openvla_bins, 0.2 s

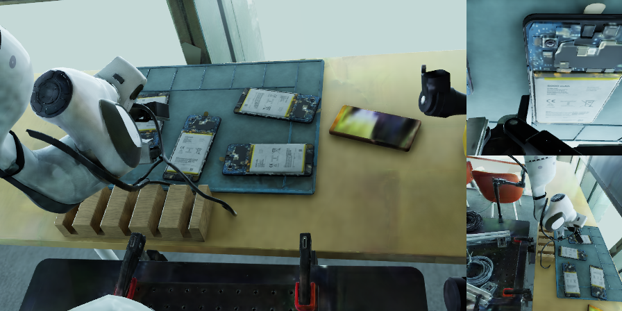R -187 -76 1033, 19 3 98, -98 8 18, 88. Camera 714, -19 -63 -75

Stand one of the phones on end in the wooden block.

128 128 128 128 128 128 255
